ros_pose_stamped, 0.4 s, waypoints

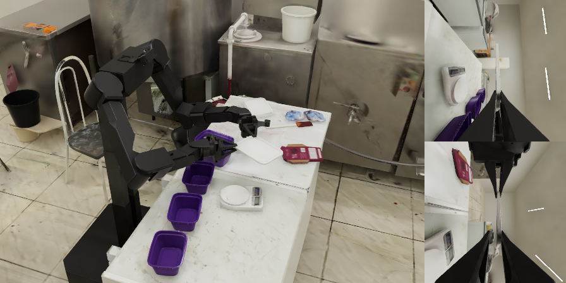R 494 -32 196, 86 51 -1, 1 0 100, 19. L 552 67 203, 56 -83 0, -1 -1 100, 6. Camera 934 -1451 1240, -29 77 -56, 93 36 0
right_pose: {position: {x: 0.4940, y: -0.0323, z: 0.1961}, orientation: {x: 0.353, y: 0.617, z: 0.611, w: 0.349}}
right_gripper: {position: 0.0194}
left_pose: {position: {x: 0.5520, y: 0.0668, z: 0.2029}, orientation: {x: 0.678, y: 0.204, z: 0.209, w: 0.675}}
left_gripper: {position: 0.0062}

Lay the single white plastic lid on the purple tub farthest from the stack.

right_pose: {position: {x: 0.4969, y: -0.0328, z: 0.1988}, orientation: {x: 0.351, y: 0.615, z: 0.613, w: 0.351}}
right_gripper: {position: 0.0000}
left_pose: {position: {x: 0.5524, y: 0.0670, z: 0.2016}, orientation: {x: 0.678, y: 0.205, z: 0.208, w: 0.674}}
left_gripper: {position: 0.0001}
